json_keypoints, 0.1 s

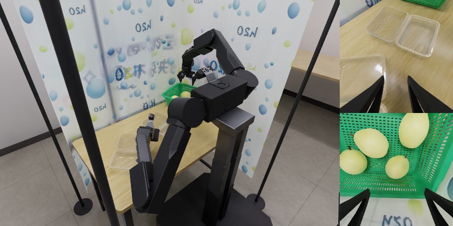R 534 -333 161, 1 0 -100, 94 34 1, 99. L 245 214 116, 47 -54 -70, -77 -64 -2, 43. Camera -484 703 864, 63 -53 -56, -65 -76 0
{"right": {"points": [533.0, -333.1, 281.1, 477.9, -352.8, 160.6, 590.0, -312.6, 161.6]}, "left": {"points": [188.9, 278.9, 200.5, 221.0, 194.2, 115.8, 269.0, 234.5, 116.9]}}

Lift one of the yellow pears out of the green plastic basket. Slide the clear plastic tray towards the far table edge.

{"right": {"points": [533.0, -333.0, 281.2, 478.0, -352.6, 160.7, 590.0, -312.4, 161.8]}, "left": {"points": [189.9, 294.8, 197.1, 224.4, 211.1, 112.2, 271.3, 254.1, 112.7]}}
